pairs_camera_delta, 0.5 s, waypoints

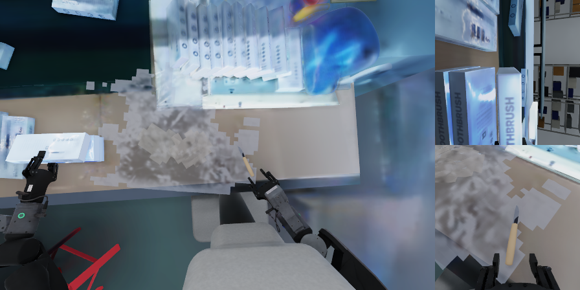R 139 112 659, -42 -60 68, 83 -56 2, 44. L -528 38 585, -4 -92 40, -2 -40 -92, 29. Camera 701, 0 -2 -100

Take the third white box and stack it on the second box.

R: position x=-17 y=-17 z=+12 rotation rx=-3.4 ry=+2.1 rz=+2.9 grip=-8 | L: position x=-1 y=-2 z=+15 rotation rx=-0.2 ry=-0.1 rz=+0.3 grip=-12
